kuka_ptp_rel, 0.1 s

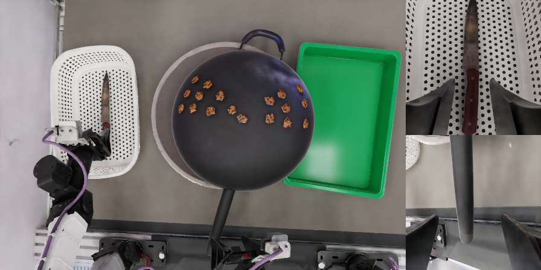R joints 95 81 50 -33 51 103, 80 21 117, 73 35 -59, -8 -82 -57, 87. L joints 23 79 26 22 20 10, 342 397 64, 87 1 -49, 3 -100 3, 48. Camera 301 3 857, 4 12 -99, 2 -99 -12

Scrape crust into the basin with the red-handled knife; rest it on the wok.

R: PTP_REL {A1 0.04, A2 0.10, A3 0.21, A4 -0.48, A5 -0.05, A6 0.27}
L: PTP_REL {A1 0.03, A2 0.07, A3 0.07, A4 0.02, A5 0.17, A6 0.13}
L: GRIP(47.8)
